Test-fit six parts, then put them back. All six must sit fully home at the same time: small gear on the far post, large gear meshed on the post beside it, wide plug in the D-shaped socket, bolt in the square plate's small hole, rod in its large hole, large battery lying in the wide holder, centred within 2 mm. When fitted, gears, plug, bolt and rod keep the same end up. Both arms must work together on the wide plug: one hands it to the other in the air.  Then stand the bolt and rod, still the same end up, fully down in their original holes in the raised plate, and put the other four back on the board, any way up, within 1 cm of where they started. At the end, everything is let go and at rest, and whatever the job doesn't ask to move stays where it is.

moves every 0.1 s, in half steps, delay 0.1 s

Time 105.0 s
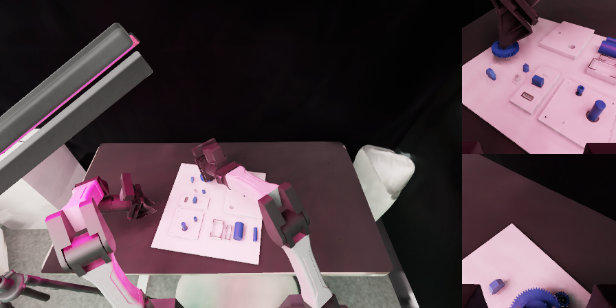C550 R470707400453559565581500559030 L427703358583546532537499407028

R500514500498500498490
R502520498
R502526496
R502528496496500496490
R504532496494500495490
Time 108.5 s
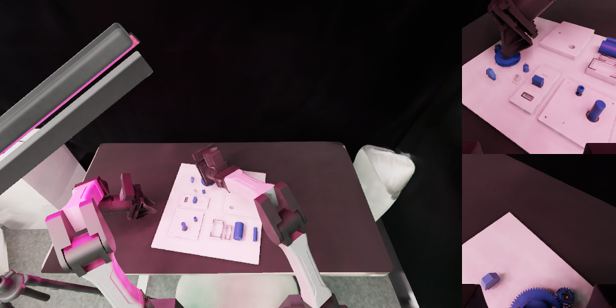C550 R471714400453561564580499560029 L427703358583546532537499407028

R500502502508500501490
hold
hold
hold
hold
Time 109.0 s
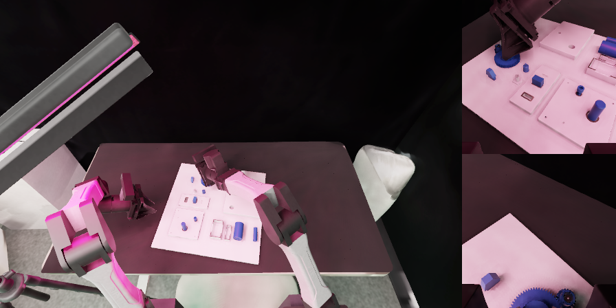C550 R470715400452559565580498560029 L427703358583546532537499407028

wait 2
R502500500502500498521
R502500500502500498521
R502500500502500498520
R502494502
R501492506
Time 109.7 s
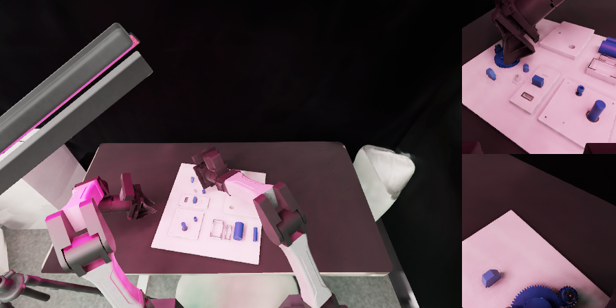C550 R470716399453560565580498561050 L427703358583546532537499407028

R503492506
R503492506
R501474506506502503500
R501454508508502505500
R501420508513502509500
R499386510517502512500
R502362502521500514500
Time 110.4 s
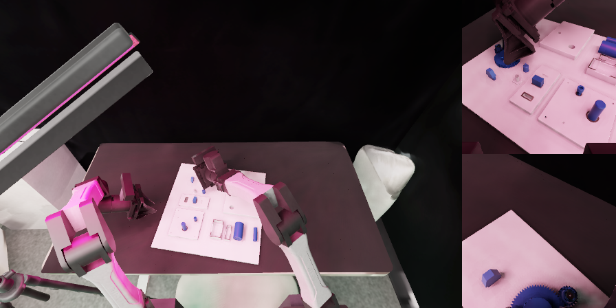C550 R471714399453559565580497560050 L427703358583546532537499407028

R502348496523498516500
R517378471514490501500
R524414452501480486500
R537456429490474473506
R544488408481470464506
